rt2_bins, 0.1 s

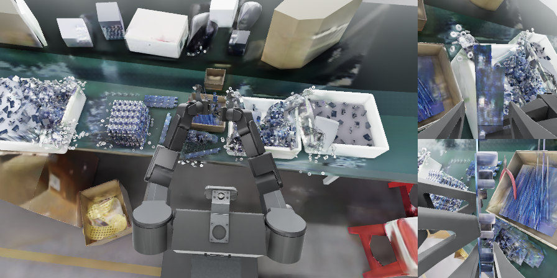R 589 21 237, 41 70 -58, 41 -71 -57, 12. L 620 41 263, 55 -69 -48, -39 -71 58, 45. Camera -105 33 1291, 46 1 -89, 6 -100 1

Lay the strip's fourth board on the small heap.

0 128 128 128 128 128 128 255 128 128 128 128 128 128 138
